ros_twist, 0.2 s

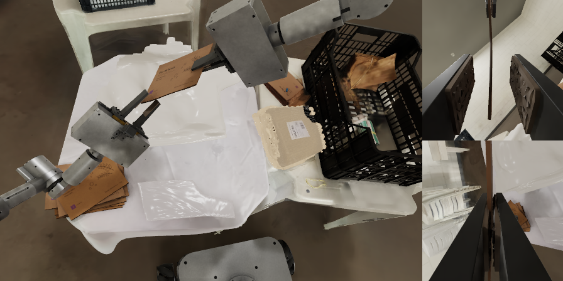R 519 186 368, 30 62 -72, -32 -64 -69, 1. L 508 294 272, 47 -75 47, -31 -64 -70, 28. Camera 176 295 725, 41 -24 -88, -19 -96 18

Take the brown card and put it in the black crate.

right_twist: {linear: {x: 0.000, y: 0.000, z: 0.000}, angular: {x: 0.00, y: 0.00, z: 0.00}}
right_gripper: {position: 0.000}
left_twist: {linear: {x: -0.005, y: -0.004, z: -0.002}, angular: {x: 0.01, y: 0.00, z: 0.01}}
left_gripper: {position: 0.028}
